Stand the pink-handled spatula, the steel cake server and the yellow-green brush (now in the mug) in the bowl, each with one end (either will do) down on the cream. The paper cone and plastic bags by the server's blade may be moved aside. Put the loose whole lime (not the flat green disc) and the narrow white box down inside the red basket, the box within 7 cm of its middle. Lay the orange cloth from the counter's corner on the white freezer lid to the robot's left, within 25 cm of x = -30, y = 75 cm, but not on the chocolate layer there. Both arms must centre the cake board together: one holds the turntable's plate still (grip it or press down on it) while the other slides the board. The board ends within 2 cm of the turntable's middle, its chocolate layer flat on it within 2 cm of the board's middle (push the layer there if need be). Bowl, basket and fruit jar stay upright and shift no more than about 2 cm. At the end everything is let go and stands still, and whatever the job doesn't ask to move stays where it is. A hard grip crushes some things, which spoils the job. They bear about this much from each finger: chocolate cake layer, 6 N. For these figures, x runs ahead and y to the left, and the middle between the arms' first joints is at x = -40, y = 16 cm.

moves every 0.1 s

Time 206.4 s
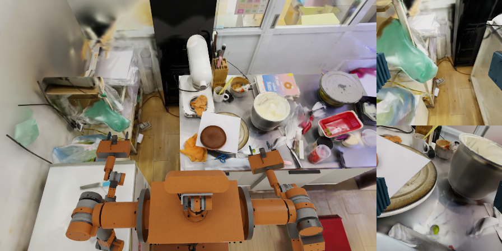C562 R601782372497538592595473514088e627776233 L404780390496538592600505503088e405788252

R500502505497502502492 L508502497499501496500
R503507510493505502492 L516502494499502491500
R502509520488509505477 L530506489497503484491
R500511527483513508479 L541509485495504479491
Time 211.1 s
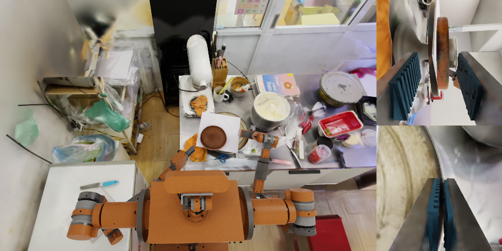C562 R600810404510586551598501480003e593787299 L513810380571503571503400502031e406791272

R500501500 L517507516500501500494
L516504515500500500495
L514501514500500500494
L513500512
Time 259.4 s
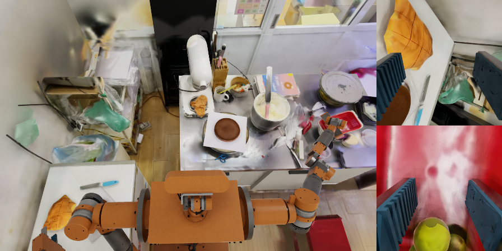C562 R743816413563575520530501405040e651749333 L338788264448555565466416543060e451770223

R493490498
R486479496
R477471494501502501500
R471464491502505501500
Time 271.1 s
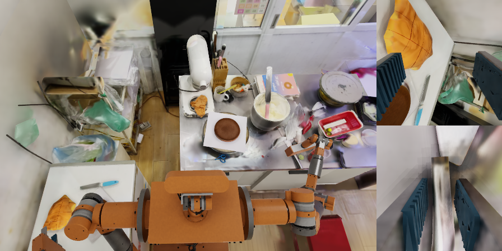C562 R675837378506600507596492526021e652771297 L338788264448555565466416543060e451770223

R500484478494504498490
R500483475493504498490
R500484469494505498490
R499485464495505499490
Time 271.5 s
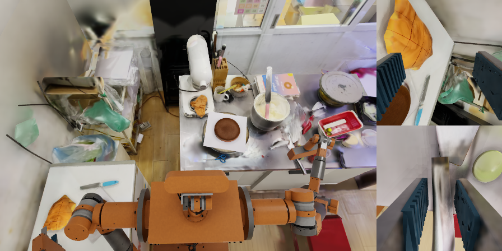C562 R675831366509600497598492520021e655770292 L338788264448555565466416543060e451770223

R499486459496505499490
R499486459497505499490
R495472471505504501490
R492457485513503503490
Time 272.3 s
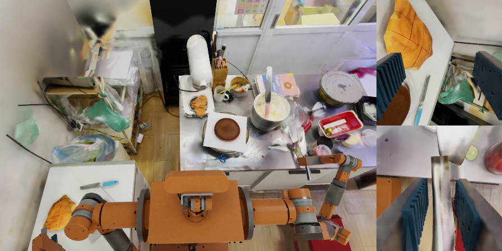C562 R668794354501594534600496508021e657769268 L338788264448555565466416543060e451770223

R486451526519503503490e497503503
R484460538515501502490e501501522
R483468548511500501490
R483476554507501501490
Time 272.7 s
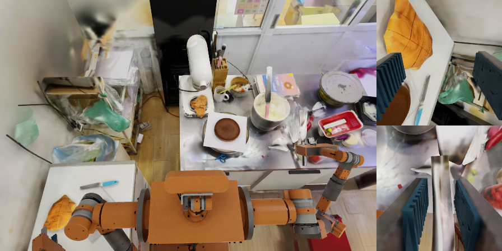C562 R661778371499585552600499505021e656770278 L338788264448555565466416543060e451770223

R482478557505500501490
R483479557505500501490
R483480558505500501490
R483481558505500501490
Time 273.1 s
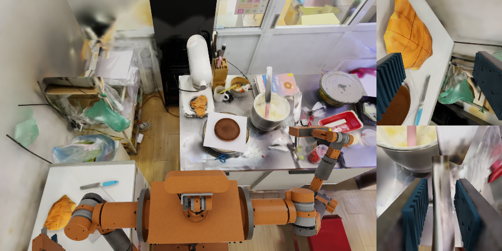C562 R653770396498581558600499504021e653768301 L338788264448555565466416543060e451770223

R485485559504500501490
R487491560503500501490
R489497561
R491502561
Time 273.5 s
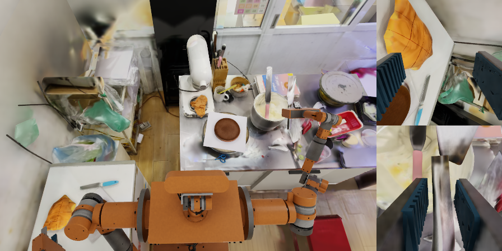C562 R649768422498579561600500503021e646763321 L338788264448555565466416543060e451770223

R493505559
R494506557
R495504544
R496502531
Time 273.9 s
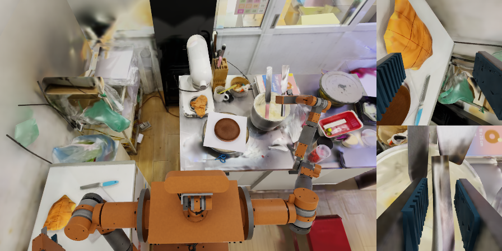C562 R646771444497579561600501503021e639757335 L338788264448555565466416543060e451770223

R497502514
R499500503
hold
hold
R499512500
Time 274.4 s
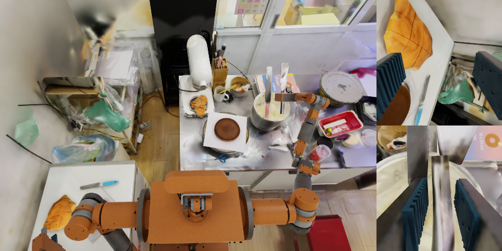C562 R646771446497579561600501503021e638757336 L338788264448555565466416543060e451770223

R499525499
R500536498
R499544499500500499490
R499542498
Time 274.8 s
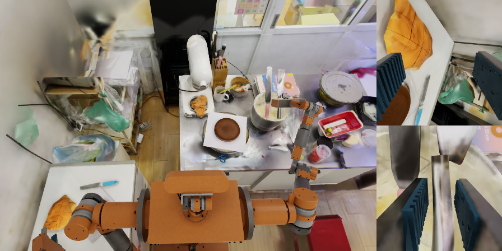C562 R646787446498579561600499503021e636762331 L338788264448555565466416543060e451770223

R499537498
R499524499
R499515499
R500508500500500501516
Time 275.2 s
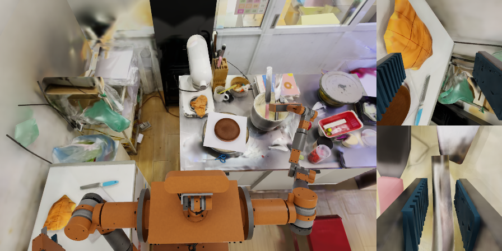C562 R646796446498579562600499504024e635765328 L338788264448555565466416543060e451770223

R500503499500500500516
R500500500500500500509
R500500500
hold
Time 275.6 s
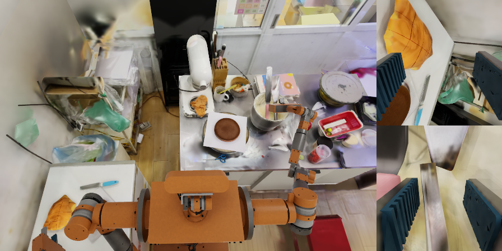C562 R646797446498579561600500504036e635766328 L338788264448555565466416543060e451770223

hold
R500489493
R500479486
R498468480501501500500
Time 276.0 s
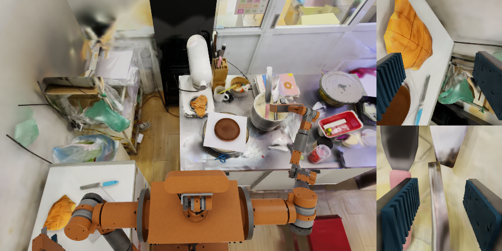C562 R645790442498579561600500504036e635766326 L338788264448555565466416543060e451770223

R496459475502501501500
R475463482506506507500
R455469490509511512500
R443483504509511514500
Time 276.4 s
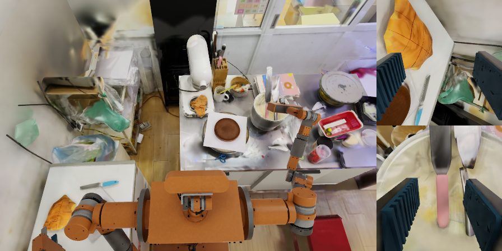C562 R632775436496572569599514492036e630771323 L338788264448555565466416543060e451770223

R441493517510512515500
R441502526510512515500
R444508533509511514500
R445510535509510514500
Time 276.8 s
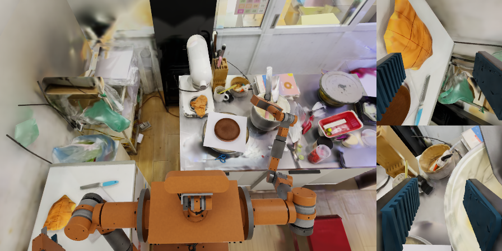C562 R609775448495559580590537478036e608776324 L338788264448555565466416543060e451770223

R445511534509511514500
R447515536508511514500
R450517539508510514500
R465526542507508512500
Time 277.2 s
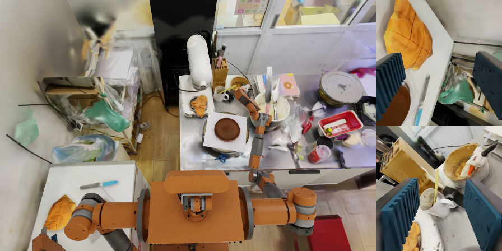C562 R588782465498547588576558470036e588775326 L338788264448555565466416543060e451770223

R477533544505507510500
R490529533503505506500
R496521523502502503500
R500511512
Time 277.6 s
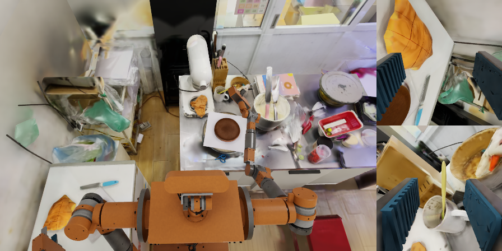C562 R583794477500543590569565468036e584770332 L338788264448555565466416543060e451770223

R500502503
hold
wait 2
R501505509499500499500
R502510519499499498500
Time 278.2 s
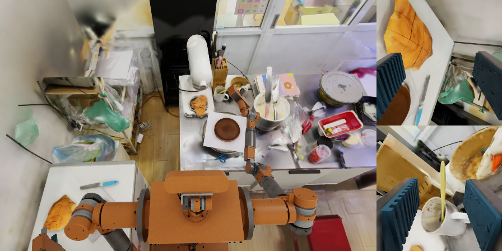C562 R584795481501544590569565468036e585768335 L338788264448555565466416543060e451770223

R502511524500498498500
R503512526500499498500
R502509521
R501505515
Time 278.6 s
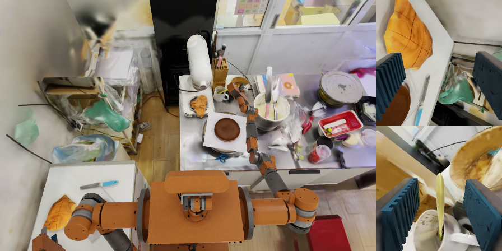C562 R584800490501544590570564468036e589760345 L338788264448555565466416543060e451770223

R501502508500500499464
R500500502500500499464
R500500500500500500474
R500500500500500500487
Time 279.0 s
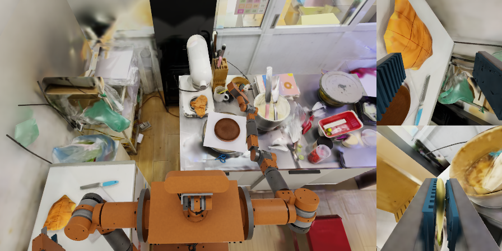C562 R585800491501544590571563468006e589758347 L338788264448555565466416543060e451770223

R500500500500500500495
R500500500500500500495
R500490500500500498495
R500481500499500496495
R500474500500500494495
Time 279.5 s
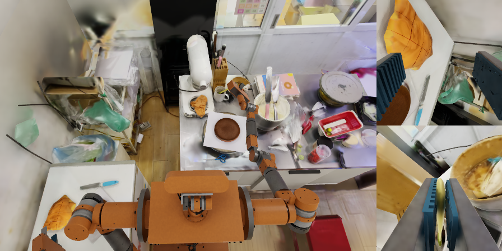C562 R585795491503545589575559468006e588758346 L338788264448555565466416543060e451770223

R500470500500500493495
R500463499500500492495
R499458499500500490495
R500453496499500489495
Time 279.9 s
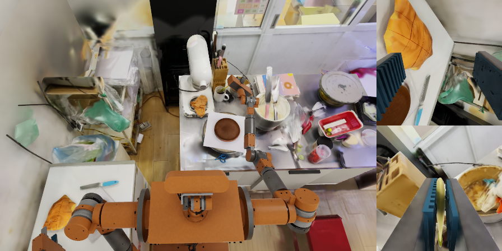C562 R586779490510545589582547467006e583757346 L338788264448555565466416543060e451770223

R500450493498500488495
R503447485497499488495
R504445477495499489495
R509445475495500489495
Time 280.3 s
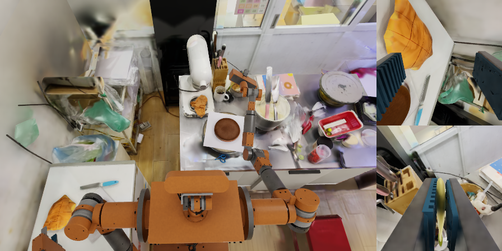C562 R588757482517549585589529465006e580755348 L338788264448555565466416543060e451770223

R512446475495500488495
R525455477495500489495
R538462479496499491495
R551475483497500493495
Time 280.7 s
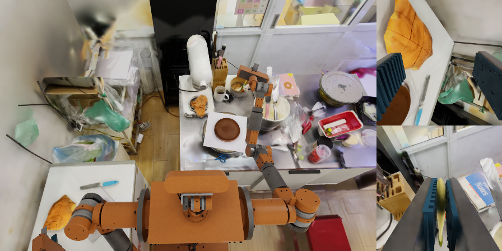C562 R600739472524552582593512465006e584751351 L338788264448555565466416543060e451770223

R558487488498501494495
R559494489498500495495
R557495490498500496495
R545497492498501497495
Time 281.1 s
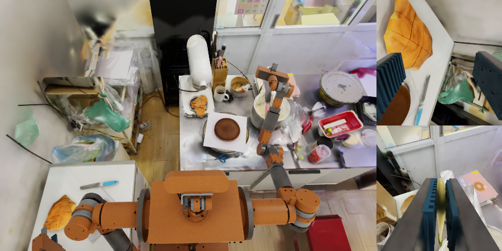C562 R624736468528553580593504465006e597752352 L338788264448555565466416543060e451770223

R532497494499501497495
R516498497
R504500499
hold
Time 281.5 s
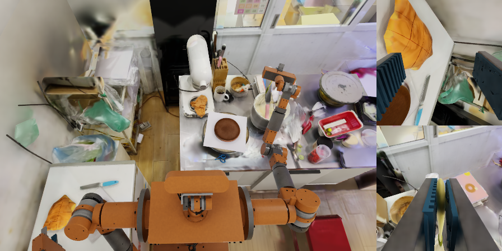C562 R631736467530552580593502464006e602752352 L338788264448555565466416543060e451770223

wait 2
R500512500498500501495
R499524500497500502495
R499536500496500502495
R500543500494500502495
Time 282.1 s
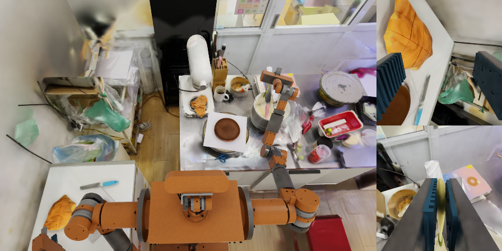C562 R630747467529557577593501464006e602755350 L338788264448555565466416543060e451770223

R501543500494499502495
R502539501496499502495
R505530504
R507522506
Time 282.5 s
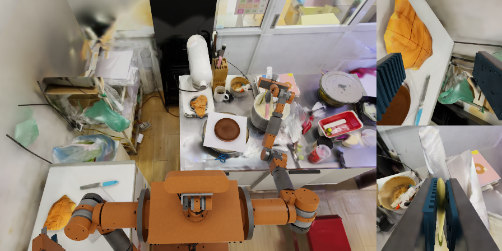C562 R631762469526561574594502465006e603758347 L338788264448555565466416543060e451770223

R506514504
R505511503
R503506502500501500520
R501502500500501500520
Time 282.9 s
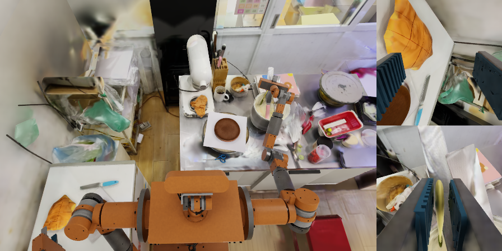C562 R633766470527561574593502465018e604758347 L338788264448555565466416543060e451770223

R500500500500500500513
hold
hold
hold
R497494493
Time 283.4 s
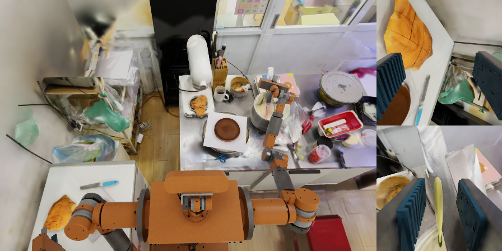C562 R633765469527561574593502464025e603758346 L338788264448555565466416543060e451770223

R494488486
R492482480
R490479475
R489473471500500500512
